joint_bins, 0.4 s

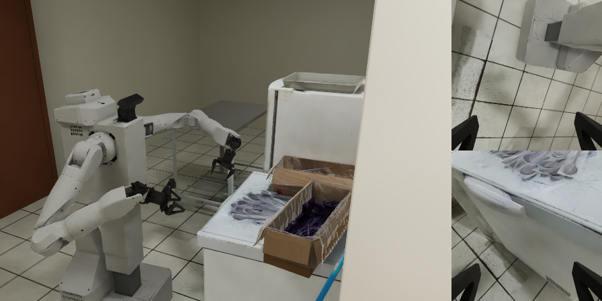R joints 8 -50 -9 135 -71 -55 -1, 476 -220 68, 67 58 -46, 57 -80 -18, 84. L joints 87 62 -91 -101 18 53 96, 498 244 17, -36 -26 -89, -89 -20 42, 86. Torso joints -415. Base. Head 0 29. Camera 1181 -1684 917, -30 89 -34, 95 32 0

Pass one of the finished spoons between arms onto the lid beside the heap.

132 100 142 124 111 151 119 238 171 128 81 139 182 130 100 230 142 128 128 128 128 128
